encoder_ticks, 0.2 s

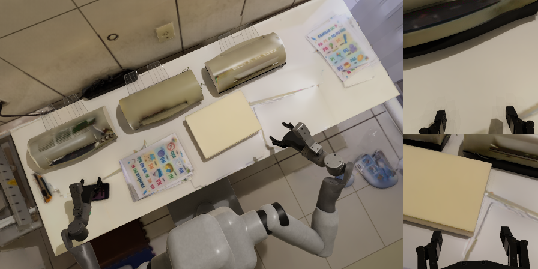R joints -52 30 79 -126 28 45 70, 257 -440 213, 76 28 -58, 36 -93 2, 72. L joints 33 54 -23 -107 -47 31 -19, 425 408 28, 76 -24 -61, -30 -95 0, 72. Camera 224 -78 1301, 14 -6 -99, -42 -91 0
1459,2386,2945,614,2371,2562,2847,72,2427,2668,1788,835,1517,2398,1830,72

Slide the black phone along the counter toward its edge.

1459,2386,2945,614,2371,2562,2847,72,2425,2666,1798,841,1521,2390,1832,72
